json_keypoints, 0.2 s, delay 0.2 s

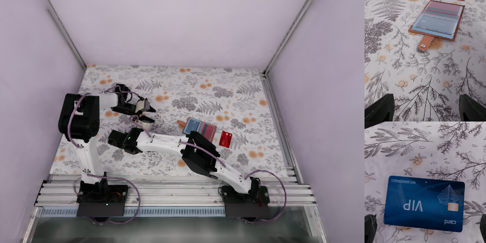R 240 153 38, 52 -4 -85, -11 -99 -2, 92. L 362 119 68, -1 -89 -45, -100 1 1, 59. Camera -110 4 850, 49 -4 -87, 0 -100 4
{"right": {"points": [178.0, 157.9, 140.3, 246.6, 209.0, 39.2, 233.9, 97.7, 36.5]}, "left": {"points": [364.0, 226.4, 122.2, 323.2, 119.5, 68.8, 401.7, 118.7, 68.1]}}

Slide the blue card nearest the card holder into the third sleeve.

{"right": {"points": [169.3, 171.9, 142.9, 248.5, 212.3, 44.6, 226.8, 101.5, 46.3]}, "left": {"points": [364.0, 226.4, 122.2, 323.5, 119.5, 68.8, 401.4, 118.8, 68.1]}}
